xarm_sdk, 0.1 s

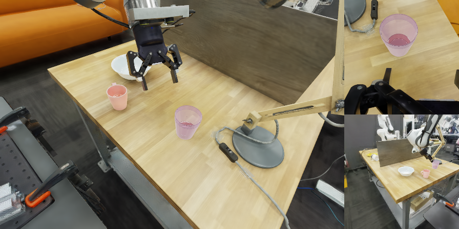R 492 -139 117, -26 -61 -75, -92 38 1, 88. Camera 205 -393 421, 55 40 -74, 64 -76 7
arm.set_servo_cartesian([492.4, -139.0, 117.3, 179.3, -41.5, -112.0])
arm.set_gripper_position(848)

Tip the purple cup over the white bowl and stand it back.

arm.set_servo_cartesian([513.0, -162.5, 86.4, 179.8, -45.2, -105.3])
